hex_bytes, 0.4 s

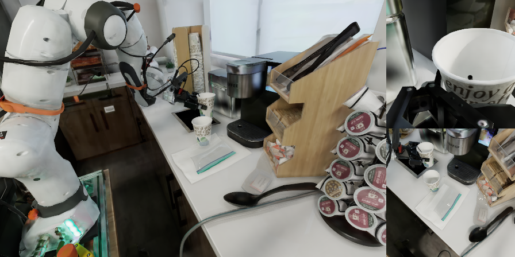R 40 348 849, 92 32 -24, -25 1 -97, 80. Camera 477, -5 49 87, 100 9 0

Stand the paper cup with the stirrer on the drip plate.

8028047FD7FB81280D198
